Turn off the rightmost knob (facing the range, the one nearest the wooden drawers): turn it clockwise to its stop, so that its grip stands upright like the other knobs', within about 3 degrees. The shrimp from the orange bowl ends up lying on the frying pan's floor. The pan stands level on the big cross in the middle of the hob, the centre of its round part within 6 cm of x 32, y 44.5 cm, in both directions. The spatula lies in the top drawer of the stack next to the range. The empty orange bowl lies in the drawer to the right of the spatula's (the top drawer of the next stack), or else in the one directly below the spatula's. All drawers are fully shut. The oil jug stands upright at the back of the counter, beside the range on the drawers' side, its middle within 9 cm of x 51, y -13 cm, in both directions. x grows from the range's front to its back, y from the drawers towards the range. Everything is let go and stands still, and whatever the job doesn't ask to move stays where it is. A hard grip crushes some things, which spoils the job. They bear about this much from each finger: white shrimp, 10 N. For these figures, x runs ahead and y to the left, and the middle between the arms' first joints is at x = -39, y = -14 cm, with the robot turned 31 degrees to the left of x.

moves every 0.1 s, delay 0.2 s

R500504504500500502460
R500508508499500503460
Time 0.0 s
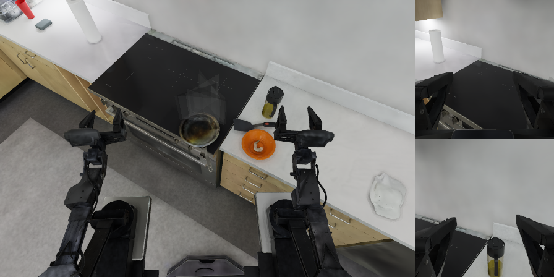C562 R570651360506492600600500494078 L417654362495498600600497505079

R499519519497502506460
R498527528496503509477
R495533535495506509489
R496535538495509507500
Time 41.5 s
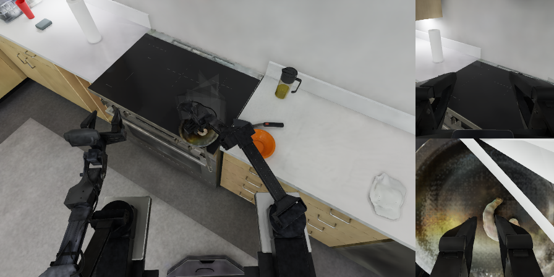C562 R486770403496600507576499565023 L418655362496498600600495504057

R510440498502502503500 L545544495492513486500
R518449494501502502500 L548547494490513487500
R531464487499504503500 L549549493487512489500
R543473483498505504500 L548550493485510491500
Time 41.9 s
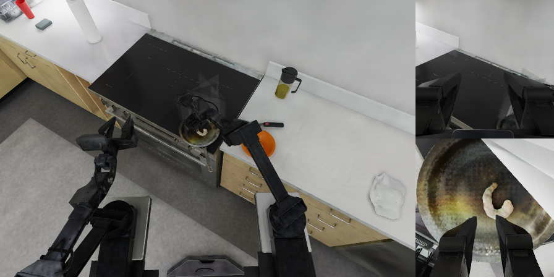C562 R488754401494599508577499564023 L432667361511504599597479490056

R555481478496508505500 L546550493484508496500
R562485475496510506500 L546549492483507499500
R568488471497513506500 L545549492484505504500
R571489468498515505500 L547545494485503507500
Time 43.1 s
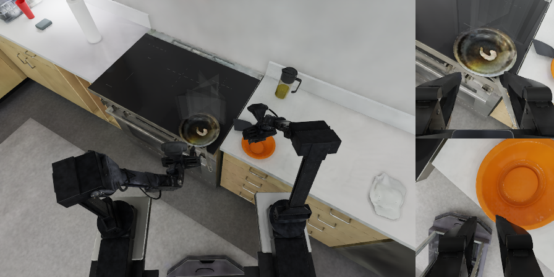C562 R557741371485597517598513515023 L481717355506549587600491498056

R577500453506532495500 L541535494498484505500
R576502451506533494500 L537531494498484502500
R574506447504533492500 L527520496498487500500
R572508445503533490500 L519512496499491500500
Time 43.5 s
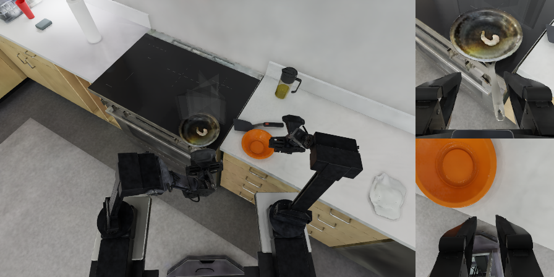C562 R586739358499595531597508478023 L495731353485552584598500518056

R565512443499522487500 L511502498500496499500
R559515442495512484500 L506497499
R551520442492503486500 L505494499
R543523443491499488500 L504494499
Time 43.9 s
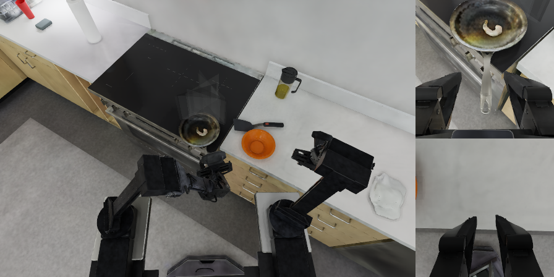C562 R612741341524592531587494451023 L499735352478553582597501526056

R524519458494497494500 L503493500
R519521459496497497500 L503493499
R519526454497497499500 L503494500
R522530446501501501500 L502495500
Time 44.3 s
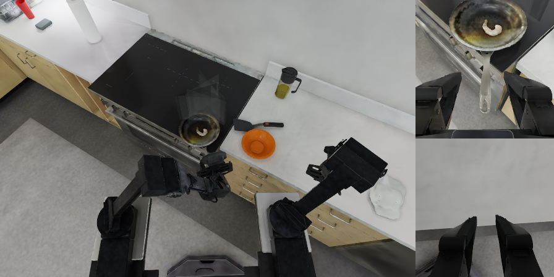C562 R626745328536590526586479453023 L499735352478553582597501526056

R519532446504503504500 L501496501
R514531451508503505500 L501497500
R514530456511504505500
R513532459515502506500
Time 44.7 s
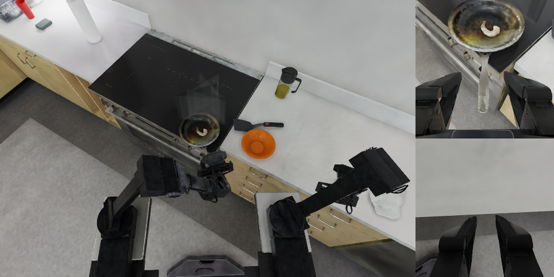C562 R636754310537589528584481449023 L500734352479552582597500525056

R513535463518500506500
R510545468517499505500
R508554474515498503500
R502562487511498502500
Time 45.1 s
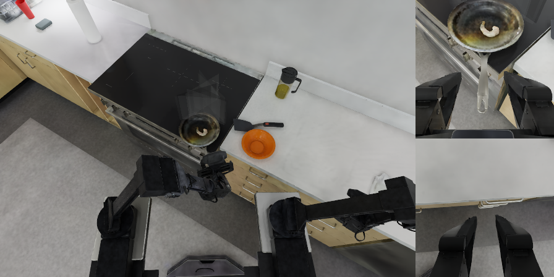C562 R645765295535584542583493445023 L500734352479552582597499525056

R498565496508498501500
R494553503505498501500
R492538505503499501500
R492520503
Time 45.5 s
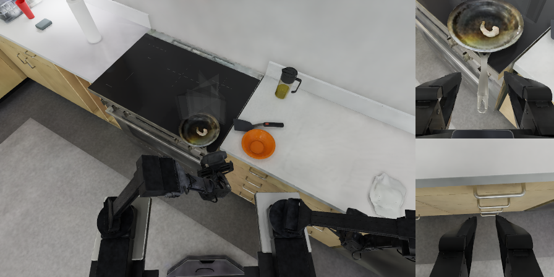C562 R648786292534579551585498447023 L500734352479552582597499525056

R491510502
R490504502
R489503502
R490503502
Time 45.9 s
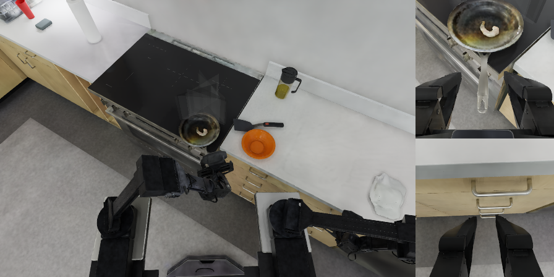C562 R649790292534579551585497447023 L500734352479552582597499525056

R490503503
R491501502
R493501501
R494501501
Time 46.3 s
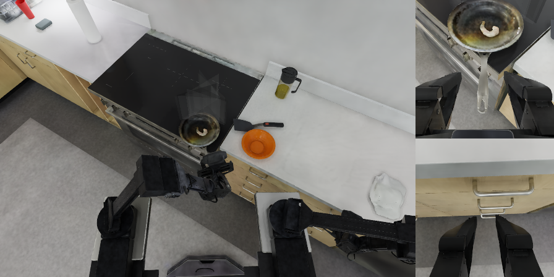C562 R648791292534578552585498448023 L500734352479552583597499525056

R495501501
R498500500
hold
hold
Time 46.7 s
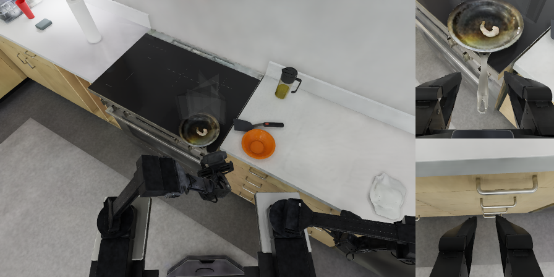C562 R647791292534579552585499447023 L500734352479552582597499525056

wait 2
L499508503500500500492
L498516505500500500492
L497531508499501501495
L495542511
L495548515
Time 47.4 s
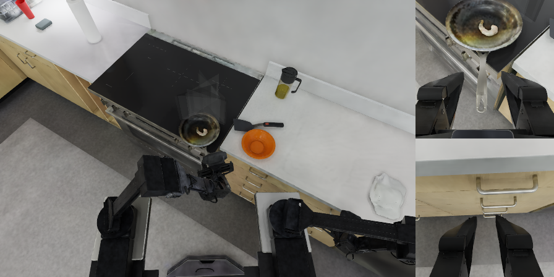C562 R647791292534579552585499447023 L501737352480553583597500523048

L495548516500500500500
L496541513
L496533511
L498520507
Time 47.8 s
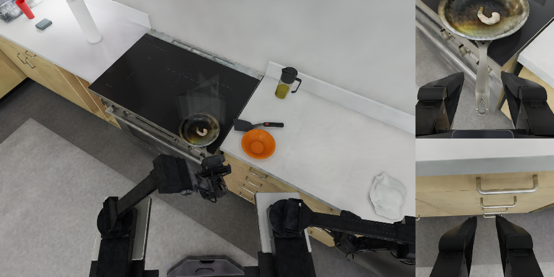C562 R647791292533579552585499447023 L499752356481553583597500523048

L498512505
L498506504
L498505503
L497506503
